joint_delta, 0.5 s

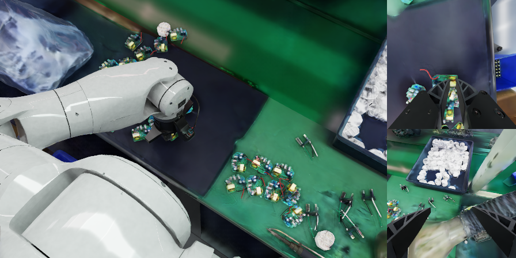R joints -21 12 0 -131 96 37 -20, 357 -316 229, 53 14 -83, 25 -97 -1, 89. L joints 104 -24 -73 -109 29 14 -69, 252 352 37, -1 -1 -100, -98 20 0, 18. Camera 39 141 805, 31 20 -93, 55 -83 0

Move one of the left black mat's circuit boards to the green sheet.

L218336663547608616324482
